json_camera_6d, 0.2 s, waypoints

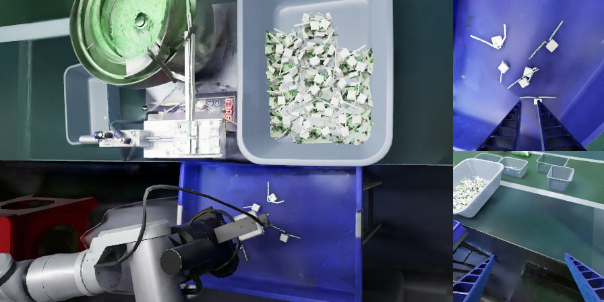R 461 83 509, -4 -72 69, 85 -39 -36, 103. L 20 168 928, 49 1 87, 36 91 -21, 25. Camera 856, -41 -2 -91
{"right": {"position": [0.461, 0.083, 0.509], "rotation": [-0.529, -0.574, -0.626, 0.848, -0.389, -0.360], "gripper": 0.103}, "left": {"position": [0.020, 0.168, 0.928], "rotation": [0.796, -0.416, -0.439, 0.357, 0.909, -0.214], "gripper": 0.025}}

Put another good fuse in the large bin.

{"right": {"position": [0.461, 0.083, 0.509], "rotation": [-0.529, -0.574, -0.626, 0.848, -0.389, -0.360], "gripper": 0.103}, "left": {"position": [0.005, 0.193, 0.946], "rotation": [0.809, -0.426, -0.406, 0.351, 0.903, -0.248], "gripper": 0.026}}
